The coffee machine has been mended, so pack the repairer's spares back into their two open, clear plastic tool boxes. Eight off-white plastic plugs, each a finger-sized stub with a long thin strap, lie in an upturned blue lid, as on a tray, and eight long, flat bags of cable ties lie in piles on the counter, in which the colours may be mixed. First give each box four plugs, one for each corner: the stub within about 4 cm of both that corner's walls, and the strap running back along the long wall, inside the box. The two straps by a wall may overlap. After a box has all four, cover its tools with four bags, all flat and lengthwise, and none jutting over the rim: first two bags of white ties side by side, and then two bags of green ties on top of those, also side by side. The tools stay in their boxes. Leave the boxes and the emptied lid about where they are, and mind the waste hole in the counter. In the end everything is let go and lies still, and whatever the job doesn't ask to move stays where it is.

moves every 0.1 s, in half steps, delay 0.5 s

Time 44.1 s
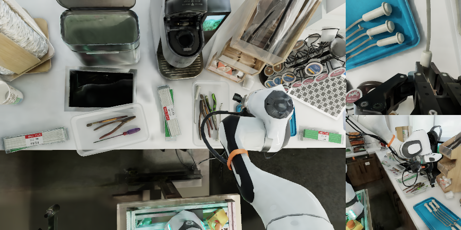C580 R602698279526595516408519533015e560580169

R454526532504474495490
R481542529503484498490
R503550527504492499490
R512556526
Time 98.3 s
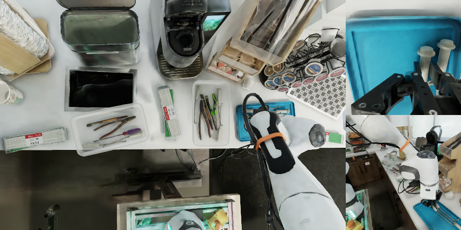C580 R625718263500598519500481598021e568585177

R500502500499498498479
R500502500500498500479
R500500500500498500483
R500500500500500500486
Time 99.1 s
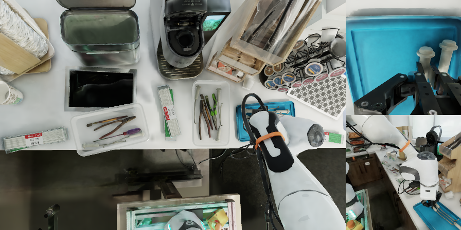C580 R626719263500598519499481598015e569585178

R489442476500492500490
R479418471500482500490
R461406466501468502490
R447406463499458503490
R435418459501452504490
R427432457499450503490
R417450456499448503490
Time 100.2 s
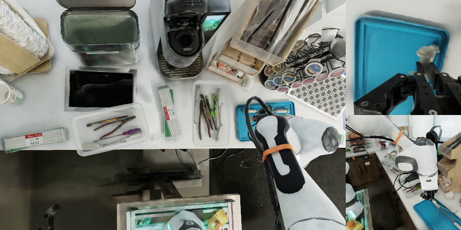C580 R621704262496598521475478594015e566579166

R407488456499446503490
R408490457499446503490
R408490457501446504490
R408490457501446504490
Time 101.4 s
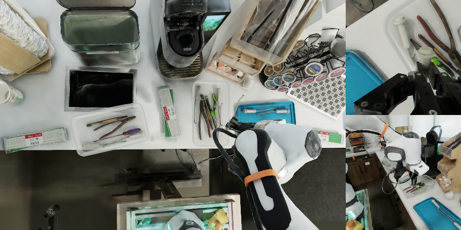C580 R587700253479597514417475550014e561575151

R428526459498454504490
R445542464498468504490
R461548470497482502490
R477550479498492501490
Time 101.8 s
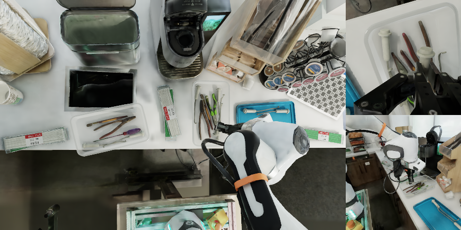C580 R575700250475596508407474525014e560575149

R487538487
R487534492
R486528493
R486526493
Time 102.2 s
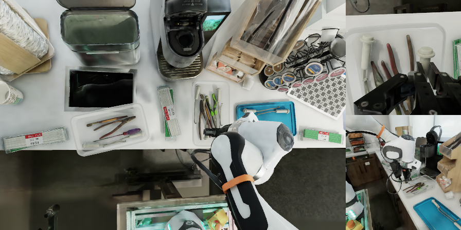C580 R565704246472596502404472506014e559575149

R486524493
R488518493
R488518493
R490518495
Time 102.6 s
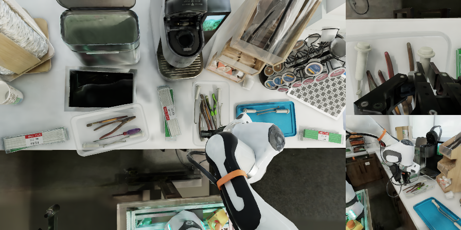C580 R564710245472596501404472504014e559575153

R490520495
R491518494
R491514494
R491508494
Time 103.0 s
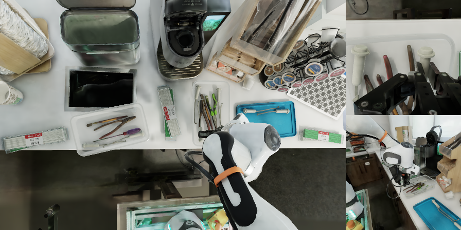C580 R563712244472596501404472504014e559575154

R492504495
R492502495
R492502495
R497500495
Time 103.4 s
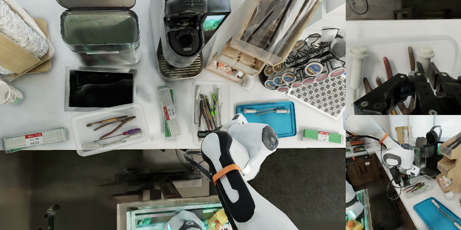C580 R563715244472596501404472504014e558576156

R499500496
R502498496
R502496499
R502496499
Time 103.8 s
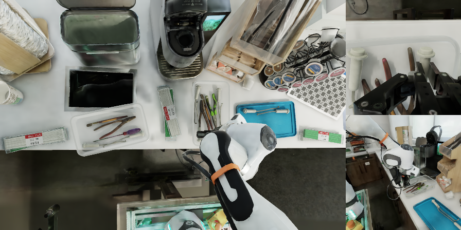C580 R562715244472596501404472503014e558576157

R500496500
R500496500
R497496499
R497496499
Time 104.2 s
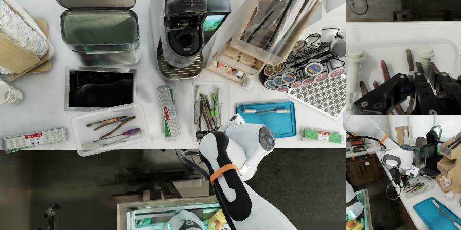C580 R562716244472596501404472503014e558576157

hold
hold
hold
hold
hold
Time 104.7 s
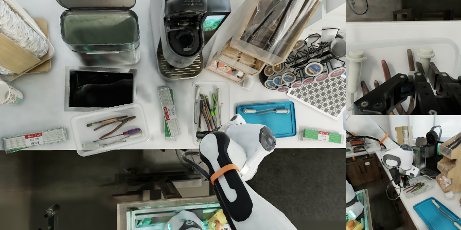C580 R562716244472596501404472503014e558576156

R500500500500500500514
R500500500500500500507
R500500500500500500507
hold
hold
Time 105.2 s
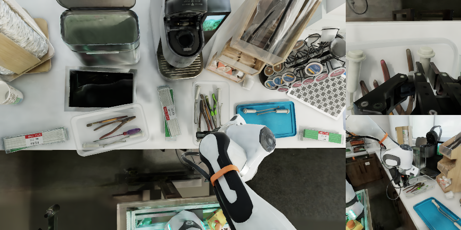C580 R562715244472596501404472503014e558576156

hold
R503456501500504500500
R507412503500510500500
R533398507499522498500
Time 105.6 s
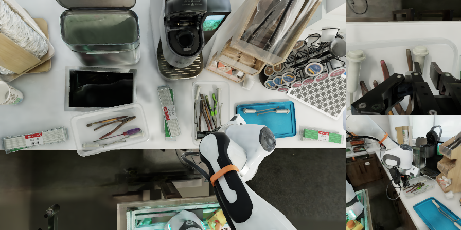C580 R562715244472596501404472503021e558576156

R563398512499532498500
R588428514497536499500
R601460515496536498500
R603486519493536497500
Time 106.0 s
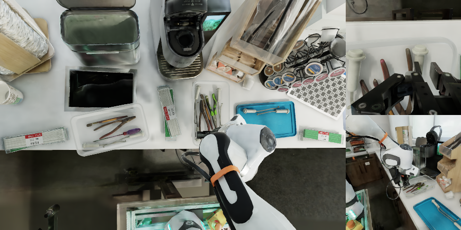C580 R562713244472596502404472505021e559575153

R602500522491536497500
R603506526491536497500
R606510531491536497500
R607512533492536495500
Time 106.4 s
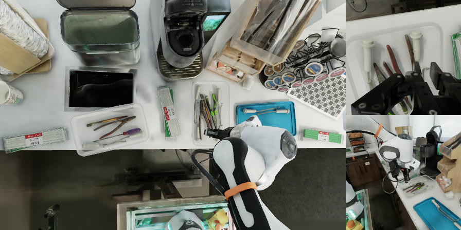C580 R569700246473596508406472518021e560574145

R607514536492536495500
R606514538493536497500
R607516540493536497500
R608516542493538497500
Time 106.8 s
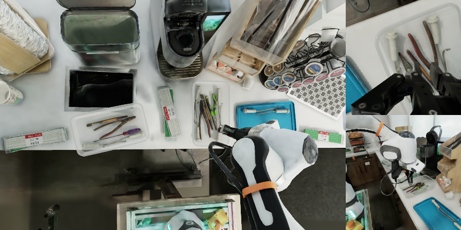C580 R582698249475596513411471536021e561575145

R609516543495538496500
R609516543495538496500
R609516543495538496500
R610518541493538497500
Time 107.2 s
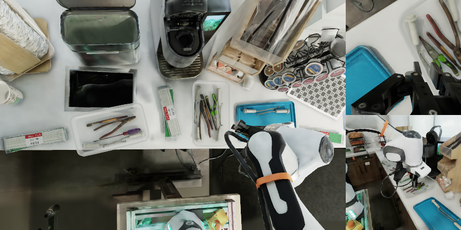C580 R596698251478596516419473552021e563575150

R610518541494538499500
R610518541494538499500
R610518541494538499500
R610518541494536499500
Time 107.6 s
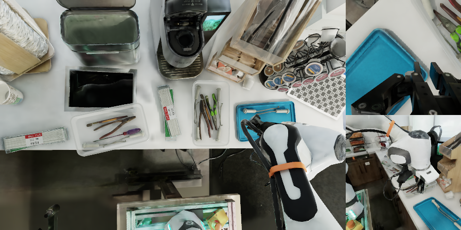C580 R610698255482597519430474567021e565577157

R610520541494536499500
R610520541493536500500
R609522539493538500500
R606524538491538501500
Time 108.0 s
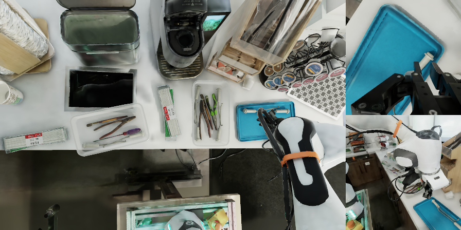C580 R624698259486597522444474579021e567579164

R603528538492536503500
R576528529492524503500
R571534528492522503500
R564536525494522502500
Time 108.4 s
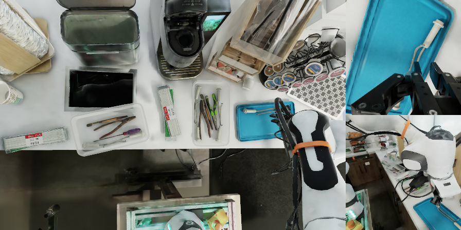C580 R640698264492597524462475589021e571583172

R561536524495522503500
R548532519495516503500
R543534518495514503500
R536536515495512503500
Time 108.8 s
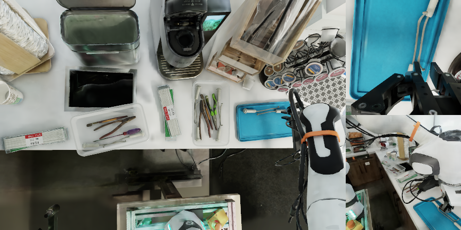C580 R651699267496597524476476594021e573587179

R533536514495512503500
R532534513495510503500
R529534512495510503500
R528532510495508503500
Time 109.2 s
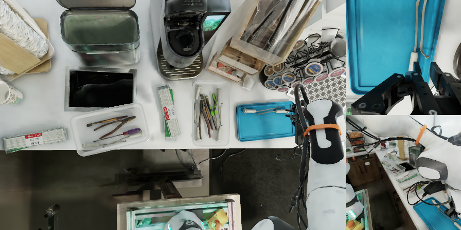C580 R658702269498597523485477596021e576590183

R528532510497508502500
R525532510497508502500
R523528509497506502500
R520524509
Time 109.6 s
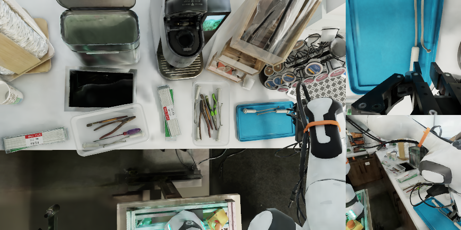C580 R661704270499597523491477597021e577593186

R517520508
R514520507
R513518506
R510520505
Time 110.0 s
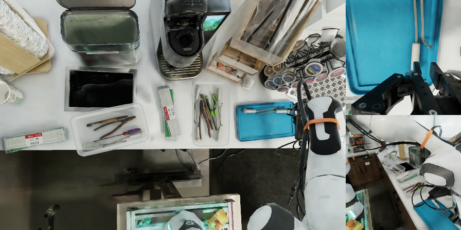C580 R663706271500597523494477597021e578595188

R510518505
R505514504
R502506503
hold
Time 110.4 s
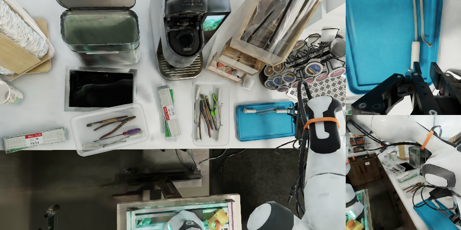C580 R664706271500597523495478597021e579595189

R497496502
R496496501
R494496499
R494498499
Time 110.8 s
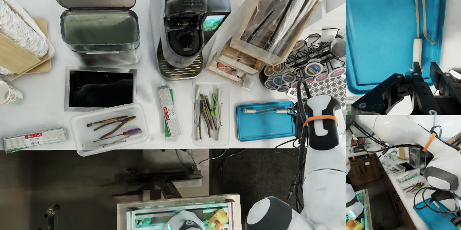C580 R665709271500598521496479598021e580597190

R494498499
R496498498
R496496498
R498496497
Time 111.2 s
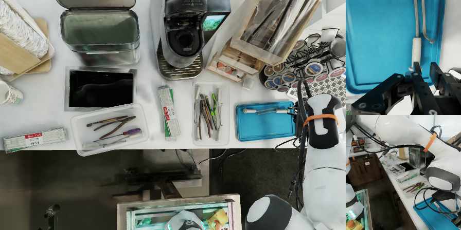C580 R666709272499598521496479598021e580598191

R498496497
R496496498
R496498498
R496500498
R497500495
R497502495
R498500497
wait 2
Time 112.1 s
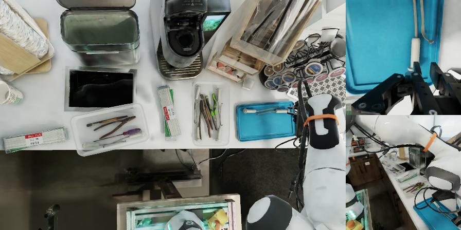C580 R665709272499598521496479598021e580598191

hold
hold
hold
R503518501
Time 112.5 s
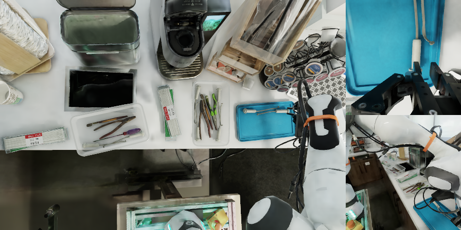C580 R665709272499598521496479598021e580597190

R501532502
R503542501
R507536503
R512536507
R514534507
R515534509
R514534507
R514532507
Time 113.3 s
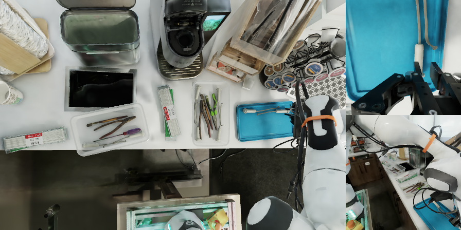C580 R663711271498598521496479598021e580598190

R514532507
R514530507
R516526506
R516520506
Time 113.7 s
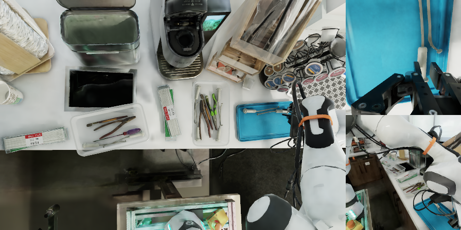C580 R663714271498598521497479598021e581599191

R516516506
R515514509
R515514509
R514512507
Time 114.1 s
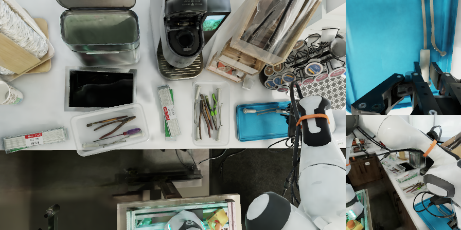C580 R663717271498598520497479598021e581600192

R512510507501500497479
R509504506499500498479
R504500507500500500483
R503498505500500500485
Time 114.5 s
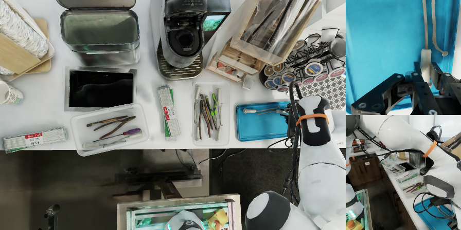C580 R664718271498598521497479598021e581600193

R501498502500502500486
R499498498498502501486
hold
hold
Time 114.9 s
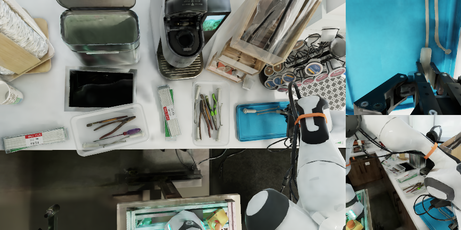C580 R665719271499598521496479598015e582601194

hold
hold
hold
hold
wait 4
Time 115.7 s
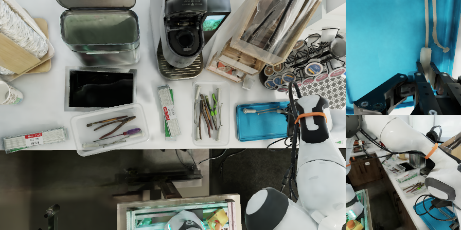C580 R665719272500598521496479598015e582602194

hold
hold
hold
R498484508
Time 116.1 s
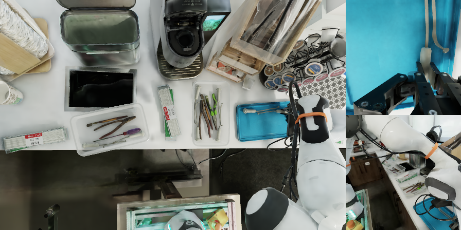C580 R665719272499598521497479598015e582602194

R496468517
R479430516
R462400508
R426390493
R393392479
R376424467
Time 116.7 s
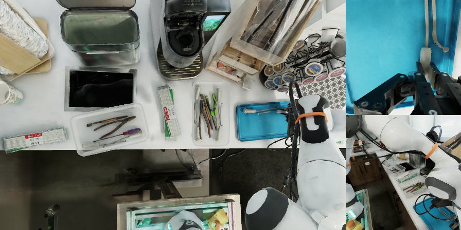C580 R665719272499598520497479598015e582601194

R368456459505500504490
R376480457
R385494458
R388498461
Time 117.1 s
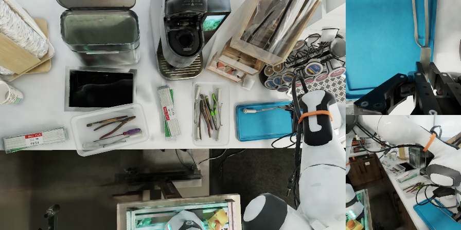C580 R660705275501598519497481598015e577596190

R391496464506500498490
R390494467506500498490
R391492468507500500490
R392492470507500500490
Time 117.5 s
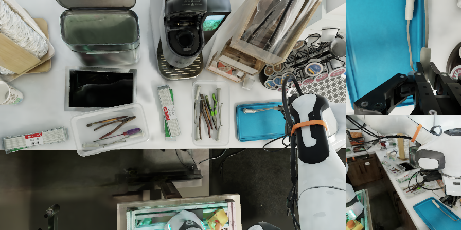C580 R645699272499598519497481598015e570588181

R390492471509500499490
R389492472509500499490
R387492473509498499490
R387492476507498500490
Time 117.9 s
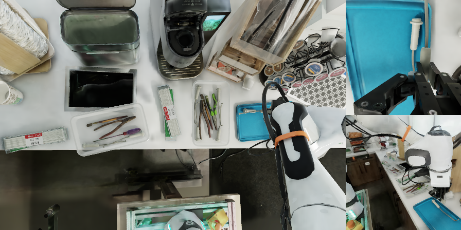C580 R630700269499598519497481598015e566582174

R387492476507498500490
R390492478509500499490
R389492479510500501490
R389492479510500501490
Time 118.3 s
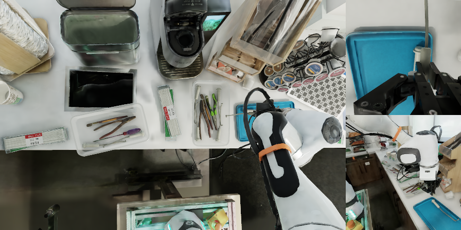C580 R617700266500598519498481598015e564579166

R391490480508498502490
R391490483507498500490
R391490483509498499490
R394492483509498499490
